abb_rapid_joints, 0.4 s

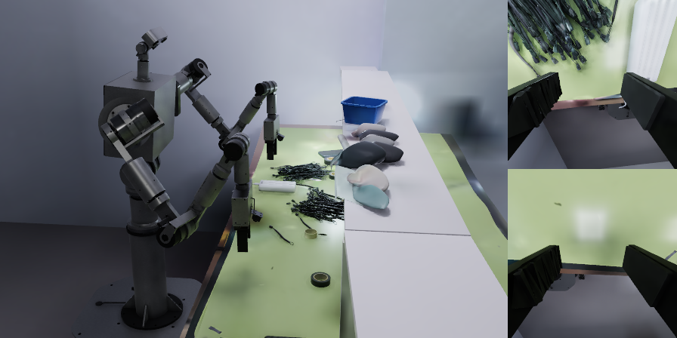R joints 131 -73 -54 -107 12 147 -8, 349 -441 133, 3 0 -100, 2 -100 0, 72. L joints 42 88 -97 -106 -22 141 -26, 373 403 115, 2 -5 -100, -11 -99 5, 72. Camera 509 -1779 844, -9 93 -34, 100 10 0
T_ROB_R: MoveAbsJ [131.2,-73.4,-54.5,-107.1,11.9,147.0,-7.8], vmax, fine, tool0;
T_ROB_R: g_MoveTo 71.8;
T_ROB_L: MoveAbsJ [42.1,87.8,-97.2,-106.4,-21.5,140.7,-26.0], vmax, fine, tool0;
T_ROB_L: g_MoveTo 71.8;

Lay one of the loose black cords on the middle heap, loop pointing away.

T_ROB_R: MoveAbsJ [131.4,-73.2,-54.5,-106.7,11.9,146.9,-7.9], vmax, fine, tool0;
T_ROB_L: MoveAbsJ [35.2,93.2,-89.8,-90.4,-23.2,123.1,-16.4], vmax, fine, tool0;
